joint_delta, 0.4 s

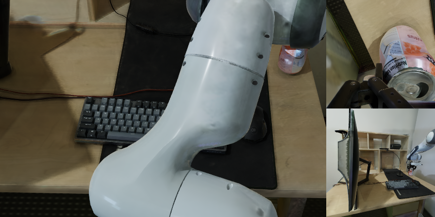R joints -20 51 -2 -76 5 135 -6, 725 -287 93, 14 -3 -99, 35 94 2, 65. Camera -409 3 985, 70 4 -71, 5 -100 0

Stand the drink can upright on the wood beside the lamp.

R509516489512493516525499
